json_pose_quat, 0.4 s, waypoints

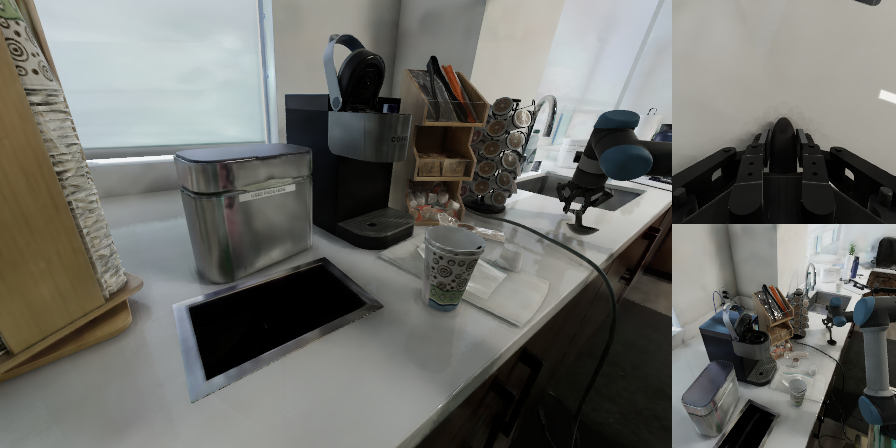R 486 -597 30, 11 -37 -92, -95 -32 2, 25. Camera 279 493 305, 74 -54 -40, -58 -81 3
{"arm": {"position": [0.486, -0.597, 0.030], "rotation": [0.123, 0.796, -0.572, 0.157], "gripper": 0.025}}

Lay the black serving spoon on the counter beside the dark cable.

{"arm": {"position": [0.487, -0.596, 0.030], "rotation": [0.123, 0.797, -0.571, 0.154], "gripper": 0.035}}
